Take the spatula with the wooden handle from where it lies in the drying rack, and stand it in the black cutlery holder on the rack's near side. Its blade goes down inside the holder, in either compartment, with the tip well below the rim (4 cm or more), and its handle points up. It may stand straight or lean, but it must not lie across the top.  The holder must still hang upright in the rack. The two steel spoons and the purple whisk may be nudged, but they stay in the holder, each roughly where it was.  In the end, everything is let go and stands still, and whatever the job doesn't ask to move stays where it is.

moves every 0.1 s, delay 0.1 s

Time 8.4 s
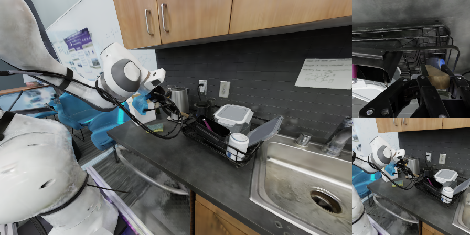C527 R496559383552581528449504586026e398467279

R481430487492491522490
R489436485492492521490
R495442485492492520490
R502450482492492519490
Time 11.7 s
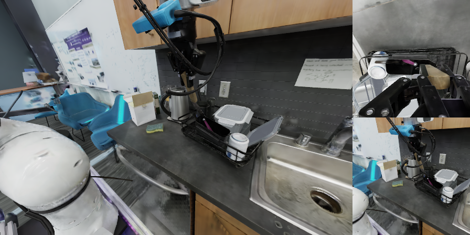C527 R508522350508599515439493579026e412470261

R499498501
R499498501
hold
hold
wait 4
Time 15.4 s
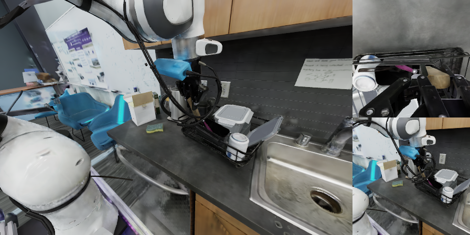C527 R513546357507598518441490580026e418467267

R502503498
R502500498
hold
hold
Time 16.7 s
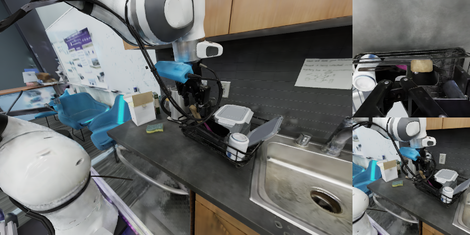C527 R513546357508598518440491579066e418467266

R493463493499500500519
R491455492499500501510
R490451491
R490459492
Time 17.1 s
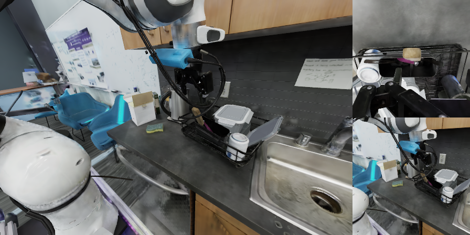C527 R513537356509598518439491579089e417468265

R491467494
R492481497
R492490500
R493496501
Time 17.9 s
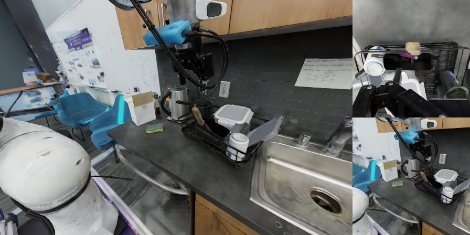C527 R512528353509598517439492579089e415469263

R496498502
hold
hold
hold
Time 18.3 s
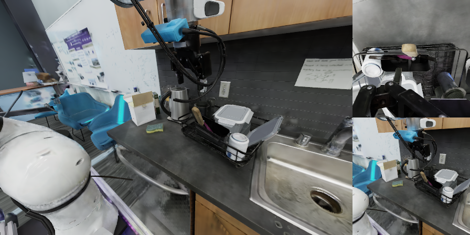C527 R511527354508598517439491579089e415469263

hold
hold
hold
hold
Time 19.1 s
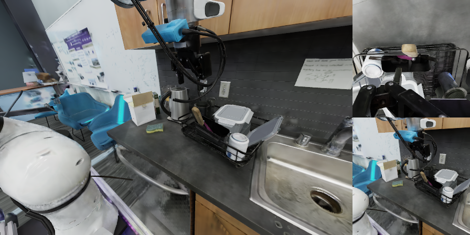C527 R511527354507598517440491579089e415469264

hold
hold
hold
hold
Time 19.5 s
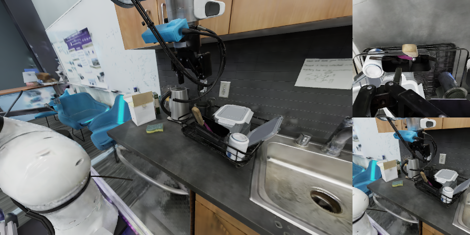C527 R511527354508598517440491579089e415469264

hold
hold
hold
hold
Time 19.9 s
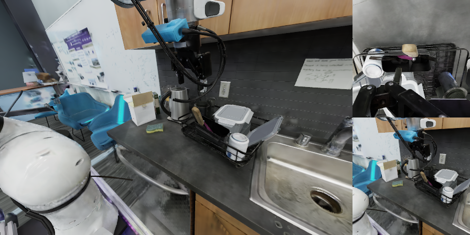C527 R511527354508598517440491579089e415469264

done
